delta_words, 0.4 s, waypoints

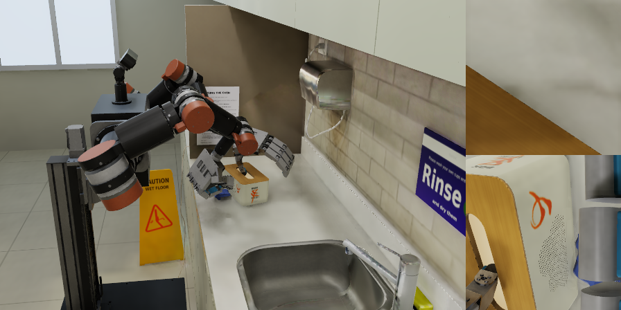R -25 733 1644, 64 42 64, 76 -41 -50, 0, tips -97 -76 128, -80 -82 111, -51 -88 93, -27 -105 91. L 100 731 1834, 10 92 38, 99 -12 2, 144, tips -103 39 146, -158 207 126, -126 221 127, -96 236 126. Camera 840, 0 34 94, 100 0 0

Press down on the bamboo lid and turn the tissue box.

R left 9 down 4 away 11 tipaway 9 cw 8 tipleft 4 open 9t499501501i498496505m494489516r494488516 L left 1 up 9 tipaway 0 open 1t499498500i500500500m500500500r500500500
